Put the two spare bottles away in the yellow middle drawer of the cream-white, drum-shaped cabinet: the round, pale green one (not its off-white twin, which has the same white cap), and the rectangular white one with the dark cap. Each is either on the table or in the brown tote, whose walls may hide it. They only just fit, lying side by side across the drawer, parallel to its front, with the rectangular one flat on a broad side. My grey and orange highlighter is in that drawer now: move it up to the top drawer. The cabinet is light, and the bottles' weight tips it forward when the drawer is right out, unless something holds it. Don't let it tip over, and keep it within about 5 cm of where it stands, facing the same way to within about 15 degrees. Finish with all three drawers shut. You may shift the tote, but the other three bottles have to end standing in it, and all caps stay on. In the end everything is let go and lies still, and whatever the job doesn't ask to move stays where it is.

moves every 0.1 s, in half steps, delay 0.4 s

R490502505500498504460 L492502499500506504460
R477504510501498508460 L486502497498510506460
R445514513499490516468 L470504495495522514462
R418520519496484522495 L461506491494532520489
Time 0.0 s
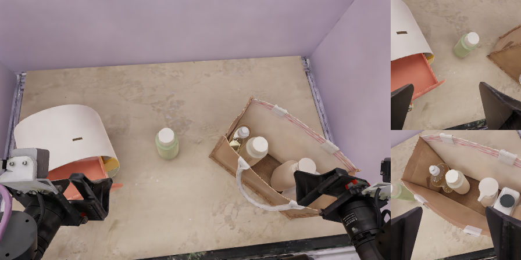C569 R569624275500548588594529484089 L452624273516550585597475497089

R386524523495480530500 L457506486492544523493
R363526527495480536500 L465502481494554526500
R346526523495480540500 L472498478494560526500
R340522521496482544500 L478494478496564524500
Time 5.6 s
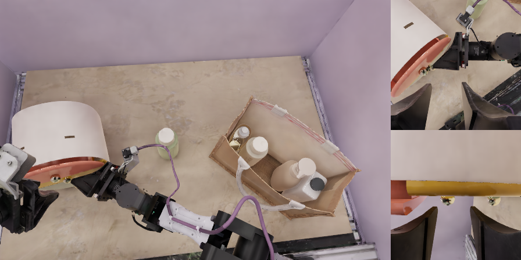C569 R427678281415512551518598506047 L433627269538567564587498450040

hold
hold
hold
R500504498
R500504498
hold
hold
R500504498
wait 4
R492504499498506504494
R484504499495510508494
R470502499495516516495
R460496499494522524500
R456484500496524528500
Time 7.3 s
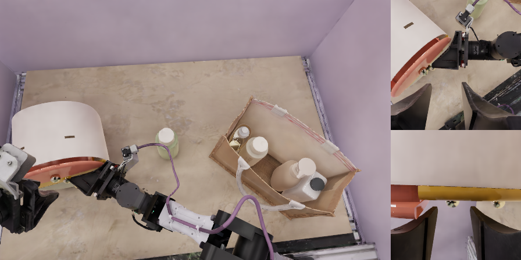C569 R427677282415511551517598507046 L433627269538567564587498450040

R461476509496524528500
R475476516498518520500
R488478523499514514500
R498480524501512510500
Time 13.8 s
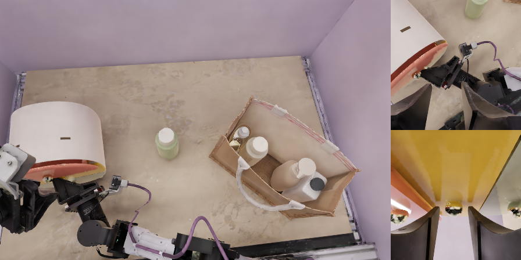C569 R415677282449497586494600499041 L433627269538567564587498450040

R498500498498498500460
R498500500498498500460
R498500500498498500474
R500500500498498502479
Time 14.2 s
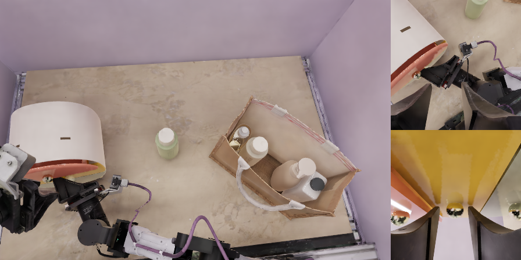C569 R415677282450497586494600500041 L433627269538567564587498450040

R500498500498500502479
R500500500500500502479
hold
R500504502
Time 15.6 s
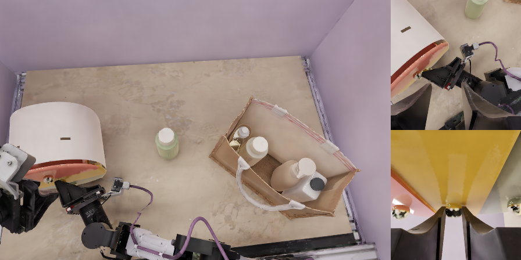C569 R416677279447495585491600500023 L433627269538567564587498450040

R554504507501476494490
R554504507501476494490
R546504506501482492490
R538504505501488492490
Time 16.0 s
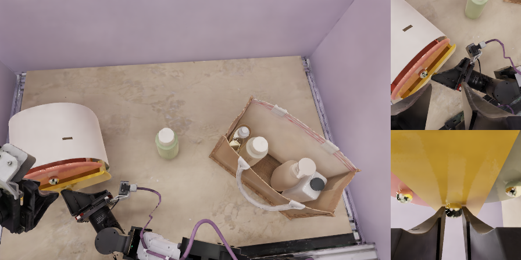C569 R421677274440496580491600498023 L433627269538567564587498450040

R528504504503494492490
R522504504503498492490
R518504503502500494490
R516504503501502492490
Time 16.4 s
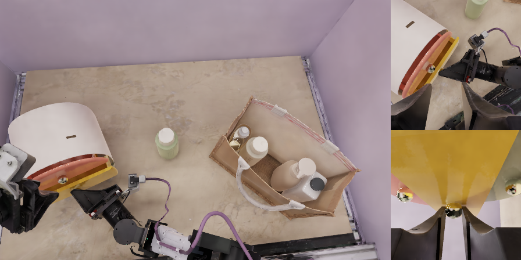C569 R427677274429496570491600497023 L433627269538567564587498450040

R516504505501502492490
R516504505501502492490
R516504505502504494490
R511504507502504494490
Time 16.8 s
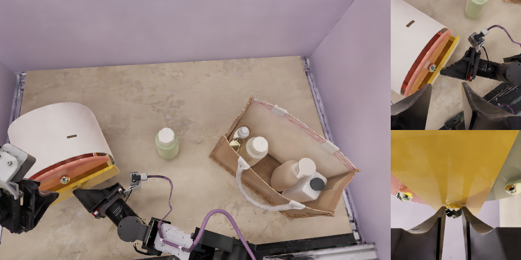C569 R428677274427496568491600496023 L433627269538567564587498450040

R507504509502504494490
R505504508502504494490
R503504508502504496490
R503504508502504496490
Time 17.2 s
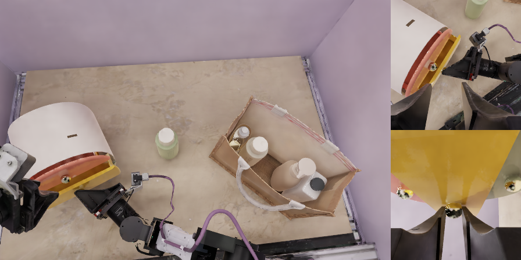C569 R429677273426497568492600496023 L433627269538567564587498450040

R503504508502504496490
R503504508502504496490
R503504508502504496490
R503504506
R503504506
R501504506
R502504504
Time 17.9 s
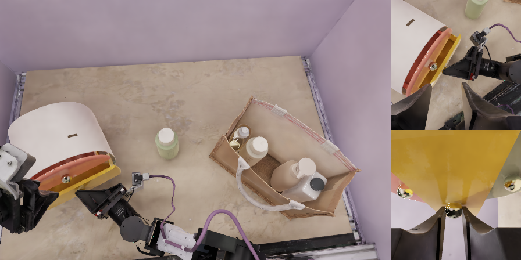C569 R430677273426497568492600496023 L433627269538567564587498450040

R502504504
R502504504
R502504502
R500504502
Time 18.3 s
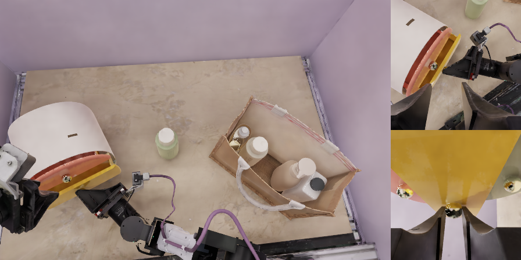C569 R430677274427497568493600497023 L433627269538567564587498450040

R502504502
R500502502
R504502496
R507502491498500500490
R514502475498496500490
R521502462498492500490
R525502446498488502490
R521500436498484502490
R518500427498482504490
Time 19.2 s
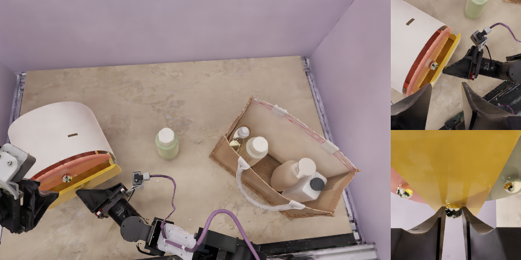C569 R431677274427497568494600498023 L433627269538567564587498450040

R515498421498480504490
R513498419498478506490
R513498415498476506490
R512498411498474506490
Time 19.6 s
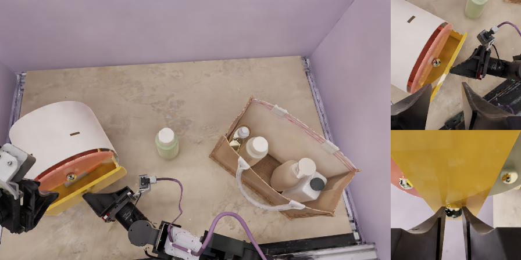C569 R436677271427498568496600498023 L433627269538567564587498450040

R510498408496472506490
R505496418496474506490
R498496424496474506490
R492496433496474506490
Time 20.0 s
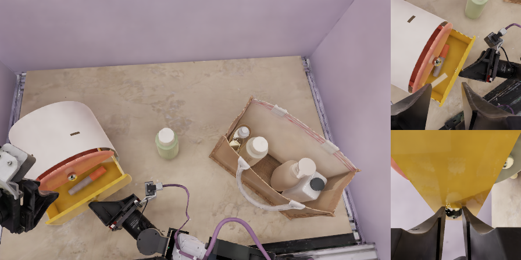C569 R440677265425498566496600499023 L433627269538567564587498450040

R487498439496476506490
R483498440496476506490
R483498442496476506490
R483498442496476506490
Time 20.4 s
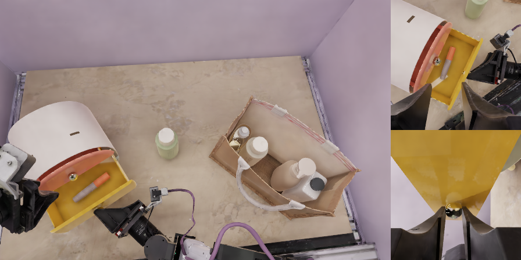C569 R444677261424498565496600499023 L433627269538567564587498450040

R483498442496476506490
R483498444496476506490
R482496448496478506490
R482496452496478506490
R482496456498480504490
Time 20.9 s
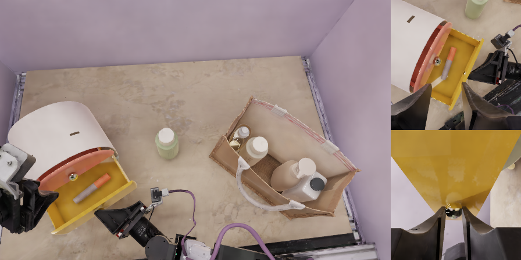C569 R444677260424498565496600499023 L433627269538567564587498450040

R485496467498482504490
R488498477500486502490
R491498485500488502490
R495498494502494500490
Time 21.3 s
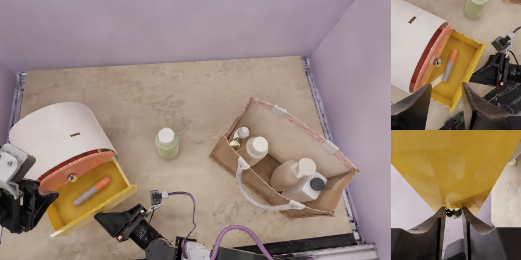C569 R444677258422498563495600498023 L433627269538567564587498450040

R496498498
R500498504
R501498506
R501498506
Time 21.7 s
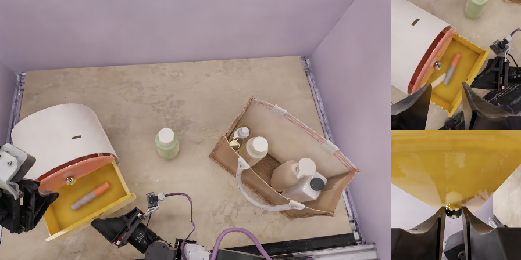C569 R443677254418498558494600496023 L433627269538567564587498450040

R501498508
R501498506
R501498506
R501498506
R501498506
R501498506
R501498506
R504498500 L498514496498506502500
R506498497 L499528494498512504500
R509500491 L499562486497526508500
R511500489 L502588478497540512500
R513500491 L500608474501552514500
R510500495 L500610478505558514500
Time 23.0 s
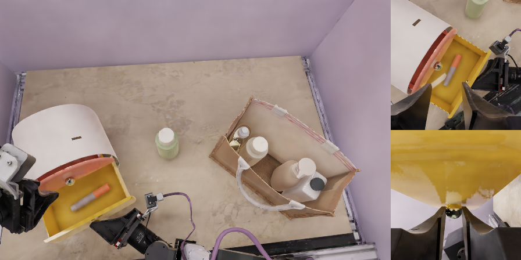C569 R442677253417498556495600496023 L433628269538567564587498450040

R510498501 L500612482509562515500
R508498503 L499612484511566513500
R508498503 L507610493513564509500
R508498503 L512606501514560505500
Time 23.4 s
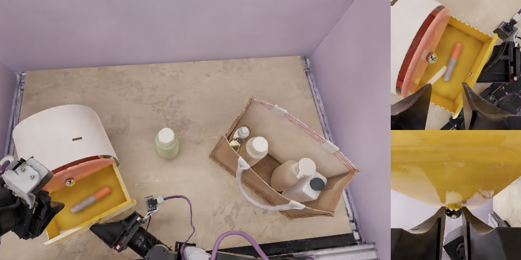C569 R443677251418497557494600497023 L431643265542573554579499439040

R508498503 L521582510514550503500
R508498505 L523558516512540499500
R505498506 L519528518510528497500
R503498506 L517512513508518495500
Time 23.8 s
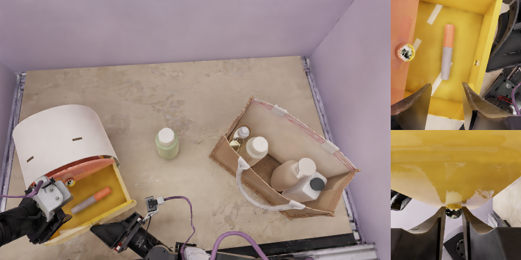C569 R443677251418497557494600497023 L430662260550577540561501421040

R503498508 L514502505504512494500
R501498508 L516500499502508494500
R501498508 L514502497501508494500
R501498508 L514502497501506494500
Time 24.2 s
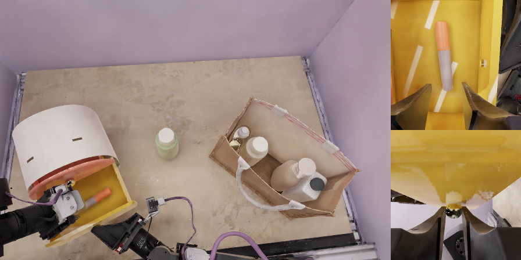C569 R443677250417497556494600497023 L431671262555577534547505412040

R501498506 L512502495499506494500
L510502497499504494500
L506500497
L504502496
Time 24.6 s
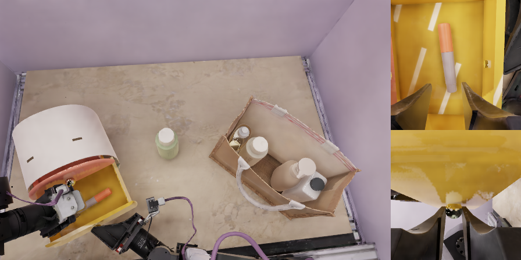C569 R443677250417497556495600497023 L432671263555576534545507411040

L502502496
L500502496
L500502496
L500502496
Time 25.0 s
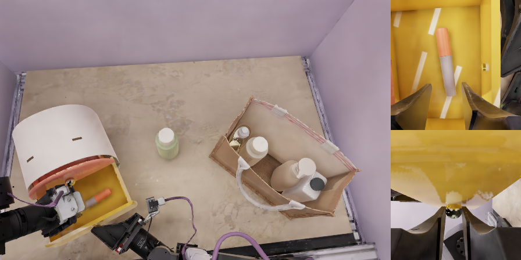C569 R443677250417497556495600497023 L433671263558574534543507410040

L500500496
L500500496
hold
hold
